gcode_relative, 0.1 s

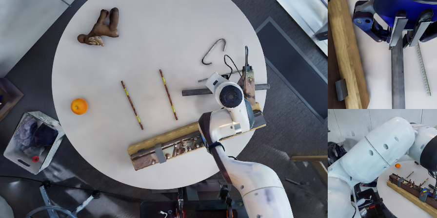R 708 -26 37, 2 -18 -98, 100 9 0, 27. Camera 757 231 1100, -13 1 -99, 1 -100 -1

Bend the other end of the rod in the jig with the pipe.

G91 G1 X-1.8 Y-16.8 Z15.9 A0.0 B0.0 C0.0 S0.0
